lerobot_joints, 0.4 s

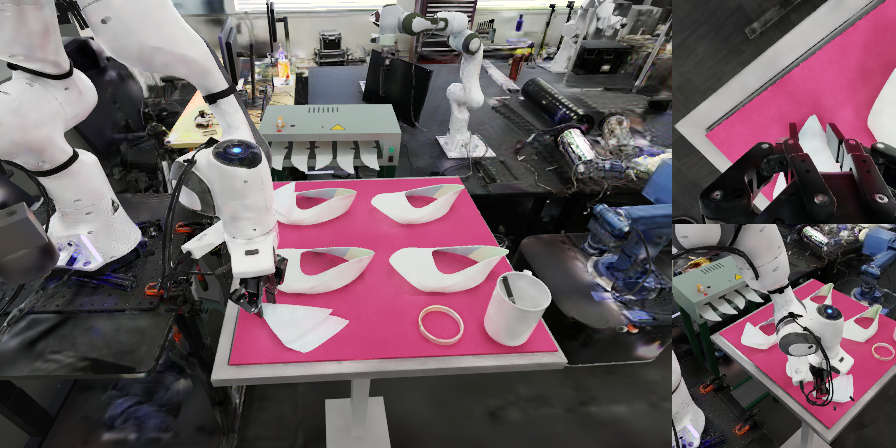R joints -8 18 -16 -145 14 162 -1, 401 -203 40, -1 0 -100, 59 81 -1, 33. Camera 531 -680 632, 2 78 -63, 100 -4 0
{"j1.pos": -8.1, "j2.pos": 18.1, "j3.pos": -16.2, "j4.pos": -145.4, "j5.pos": 13.7, "j6.pos": 161.8, "j7.pos": -1.4, "grip.pos": 38}

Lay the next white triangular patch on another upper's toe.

{"j1.pos": -3.4, "j2.pos": 4.6, "j3.pos": -22.6, "j4.pos": -147.6, "j5.pos": 2.1, "j6.pos": 152.0, "j7.pos": 8.0, "grip.pos": 0}
